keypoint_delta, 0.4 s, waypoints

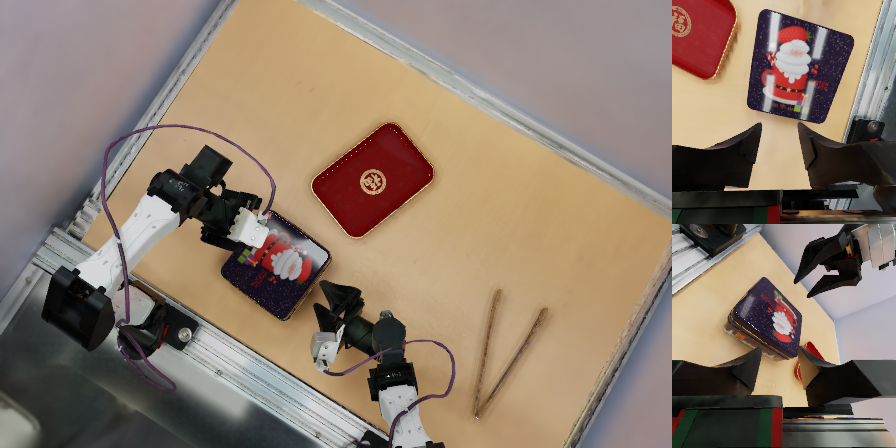R -34 1371 51, -86 22 47, 22 -66 72, 59. L -190 1361 188, 57 78 -27, -38 -4 -93, 59. Camera 1485, 0 99 14, 100 0 0

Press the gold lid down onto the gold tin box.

R486492496501505504540554530 L471563527486473458529466444
